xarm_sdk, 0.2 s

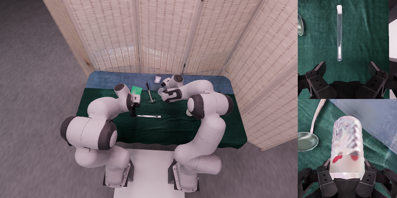R 587 -110 88, 20 15 -97, 64 -77 1, 58. L 378 141 152, 0 -26 -97, -100 0 0, 85. Camera -191 6 1254, 53 3 -85, 5 -100 0
right.set_servo_cartesian([586.7, -110.0, 88.0, 179.2, -14.4, 39.9])
right.set_gripper_position(585)
left.set_servo_cartesian([378.0, 140.7, 152.1, 179.8, -14.8, -90.0])
left.set_gripper_position(849)

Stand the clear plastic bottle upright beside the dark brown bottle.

right.set_servo_cartesian([568.2, -145.6, 109.1, 178.8, 1.7, 41.0])
right.set_gripper_position(184)
left.set_servo_cartesian([378.0, 140.7, 152.1, 179.9, -14.9, -90.1])
